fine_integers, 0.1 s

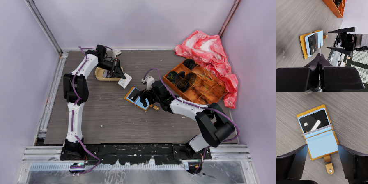R 311 -68 70, 59 52 -62, 62 -78 -7, 78. L 427 68 118, -9 -90 -43, -32 -39 87, 0. Camera -158 -29 966, 49 1 -87, -1 -100 -2
31067,-6775,7008,-24214,-8020,-11434,7768,42730,6753,11829,19865,-3795,1152,49

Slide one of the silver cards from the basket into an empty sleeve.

31920,-6562,6639,-26311,-4389,-11246,7844,43143,8599,9320,20700,-3763,602,0
